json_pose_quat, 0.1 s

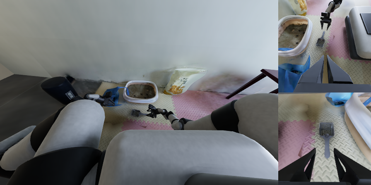R 478 -41 89, 16 79 -59, 98 -20 0, 52. L 444 267 291, 6 -73 -68, -100 -7 -2, 9. Base. Camera 64 59 838, 69 -1 -72, 0 -100 1
{"right": {"position": [0.478, -0.041, 0.089], "rotation": [0.285, -0.691, -0.566, -0.349], "gripper": 0.052}, "left": {"position": [0.444, 0.267, 0.291], "rotation": [0.267, 0.668, -0.627, 0.299], "gripper": 0.009}, "base": [0.000, 0.000, 0.000]}

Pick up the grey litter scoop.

{"right": {"position": [0.480, -0.036, 0.076], "rotation": [0.291, -0.686, -0.566, -0.352], "gripper": 0.051}, "left": {"position": [0.440, 0.271, 0.281], "rotation": [0.269, 0.670, -0.626, 0.293], "gripper": 0.008}}
